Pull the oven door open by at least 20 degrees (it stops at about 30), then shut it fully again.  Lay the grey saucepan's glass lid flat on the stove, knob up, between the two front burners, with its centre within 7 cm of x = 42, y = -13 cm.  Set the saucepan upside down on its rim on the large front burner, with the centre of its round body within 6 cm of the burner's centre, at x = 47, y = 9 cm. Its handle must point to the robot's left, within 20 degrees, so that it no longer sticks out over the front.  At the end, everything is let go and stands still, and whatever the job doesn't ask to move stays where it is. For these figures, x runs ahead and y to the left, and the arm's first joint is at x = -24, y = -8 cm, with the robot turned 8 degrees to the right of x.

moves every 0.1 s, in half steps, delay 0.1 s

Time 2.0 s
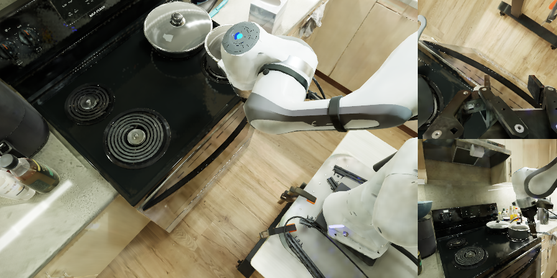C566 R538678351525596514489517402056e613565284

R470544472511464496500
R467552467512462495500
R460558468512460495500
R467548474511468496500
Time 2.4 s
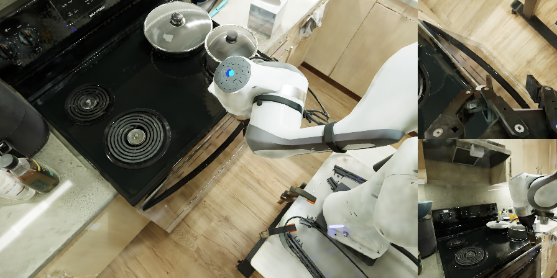C566 R533686346524594524508523403051e611565284

R462554470511466496495
R458560468511462496495
R465548475511470496500
R462558470511468496500
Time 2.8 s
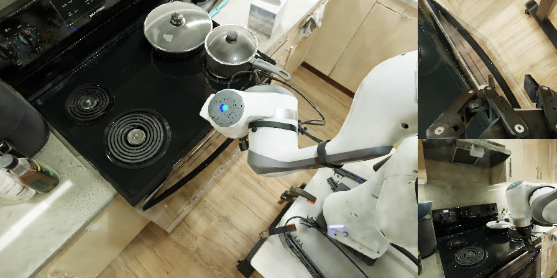C566 R528694342521592533526527407046e606565285

R458562469513464497500
R465552475511470498500
R463562473511468496500
R461566474511466496500
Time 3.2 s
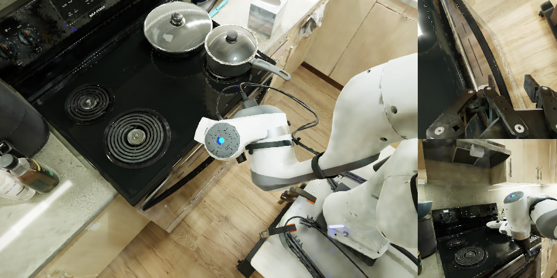C566 R523702338517590541543531415046e599566288

R464556479509470498500
R465558483507472497500
R465554490507476497500
R465548494508478500500
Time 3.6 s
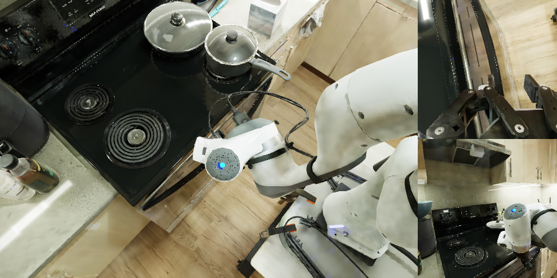C566 R519710335512588547557533424046e592568291

R466540496506482499500
R469534499506486501500
R471528501504488501500
R474524504503490503500
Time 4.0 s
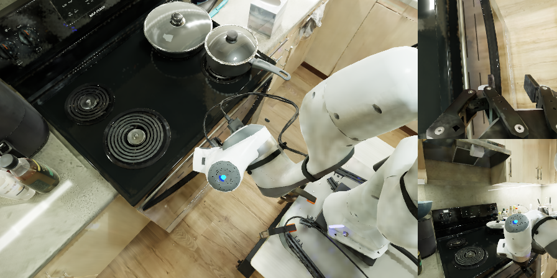C566 R517717334509586550564534431046e586570294

R476522505503492503500
R478520507503492503500
R480520508503492503500
R479520509503494503500
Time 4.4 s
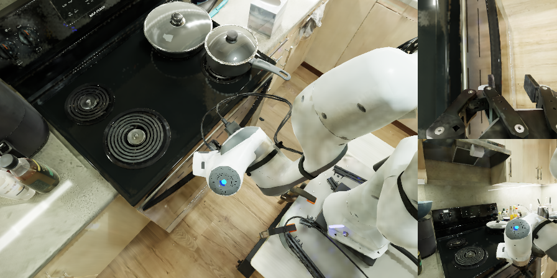C566 R516719334507585552567534435046e583571296

R482516508
R482510506
R482504506
R485500505
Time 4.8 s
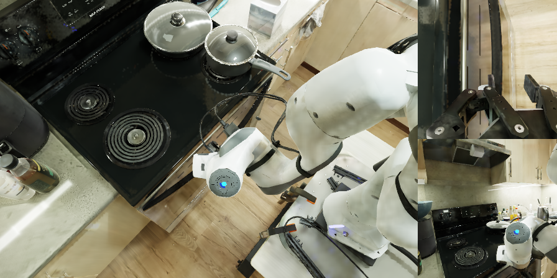C566 R515722335506585553569534437046e580573297

R485500505
R486500505
R489500504
R493500503
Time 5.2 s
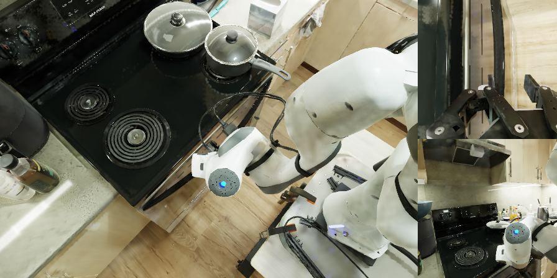C566 R514722335505585553569535437046e580573297

R496500501
hold
hold
hold
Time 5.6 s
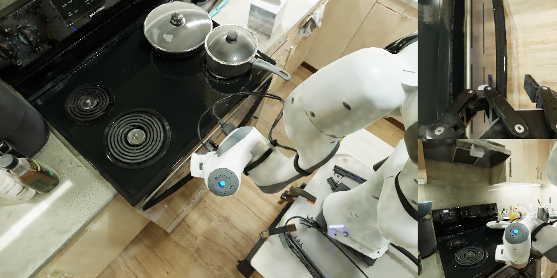C566 R513722335504585553569536437046e580573298

hold
R503522515
R503546530
R504570542
R504586550
R499570537
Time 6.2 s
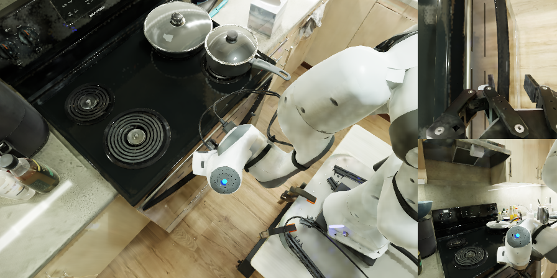C566 R514727339504584554569537438046e576575300

R497562532
R495554530
R494542525
R497534522
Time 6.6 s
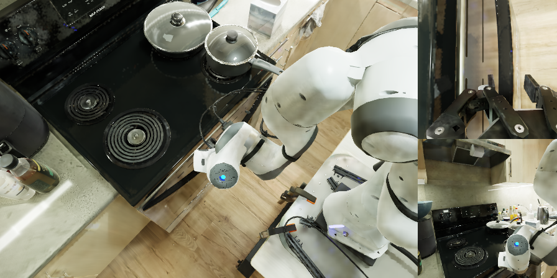C566 R514736344504584554569536438046e569581305

R498522516
R498514510
R499506506
R499504504
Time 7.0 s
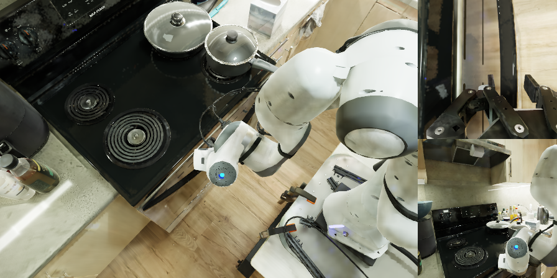C566 R514740346505584554569536437046e566584307

R499500504498500501489
R501500504498500501489
R501500502498500501460
R504500501498500501464
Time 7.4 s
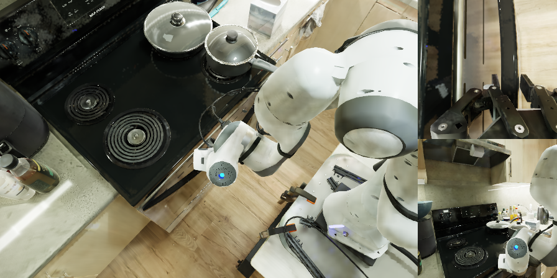C566 R514740346504584554569536438035e566584308

R507500497498500500466
R507500496498500500473
R518500486500500500473
R530500476500500502473
R546504462501500502490
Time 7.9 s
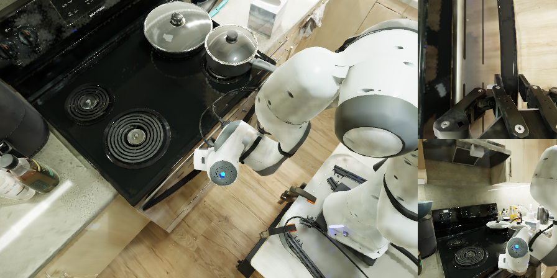C566 R514740346504584554569537438027e566584308

R562506447
R583512429502502500490
R601518411
R617524398500502498490
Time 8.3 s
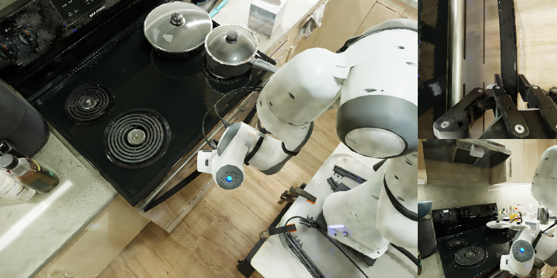C566 R515740345500583555568540439028e566583308

R625528390500502498490
R609526405
R591522421497502493490
R585524426499500496490
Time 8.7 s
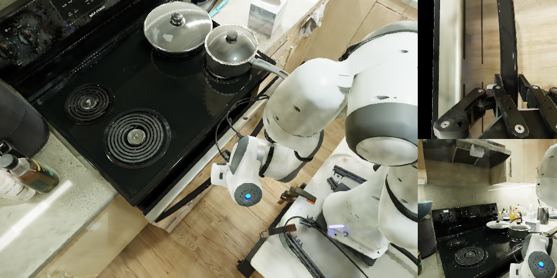C566 R526743335499582557567543439027e567582304

R583526427
R567520444
R565522443504500499490
R557520452506500499490
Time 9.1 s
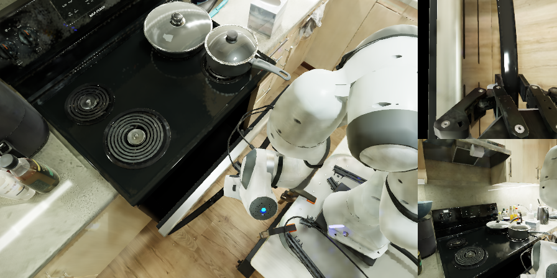C566 R535746327499583555566542438026e566582303

R543514465510498502490
R533508475510498502490
R520502486511496505490
R507496496513496505490
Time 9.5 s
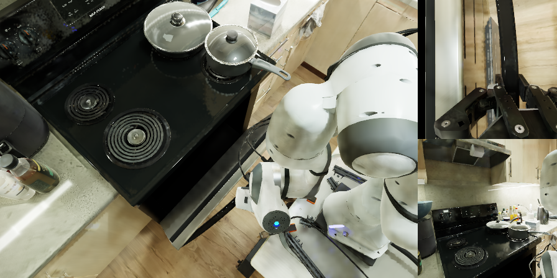C566 R546752317502584554566539436025e562584301

R494488509515496508490
R486482515515496508490
R480478522516496510490
R478476524516496510490
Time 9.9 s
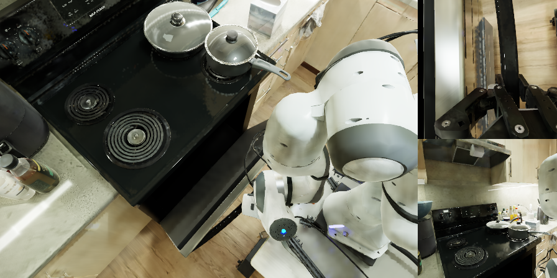C566 R551755313503585553566538436024e559587301

R478474524516496510490
R478474524517496508490
R478474524517494508490
R476472525515494508490
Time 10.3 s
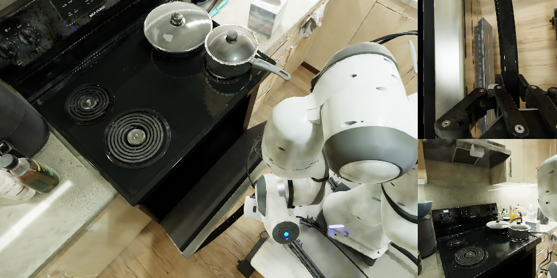C566 R552756312502585553566539436024e558588300

R473470528515494508490
R470468532515494508490
R467466533515494508490
R465466535516494510490
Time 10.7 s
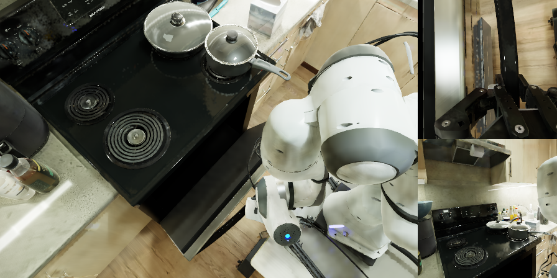C566 R553757311503585553566539436024e557589300

R465466535516494510490
R465466535516494510490
R465466535517494508490
R463464536517494508490
R463464536517494508490
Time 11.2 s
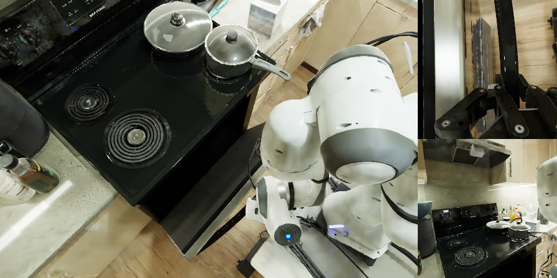C566 R554757310502585553566539435024e557589300

R463464536517494508490
R465462535511494505490
R468458531506494499490
R454444547503494495490
R439428559498494489490
R431424566500494492490
R428424569497494493490
R431430566497494493490
